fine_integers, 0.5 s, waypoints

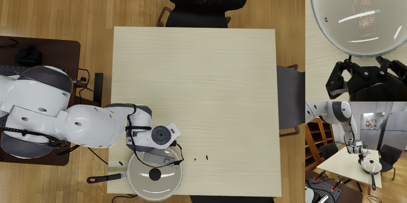R 625 -181 38, 6 -16 -99, -99 14 -8, 87. Camera 574 -84 1103, -1 10 -99, 100 6 0
62476,-18145,3837,20018,-23248,2447,8683

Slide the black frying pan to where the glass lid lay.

62889,-15184,10521,20002,-23253,2468,8720
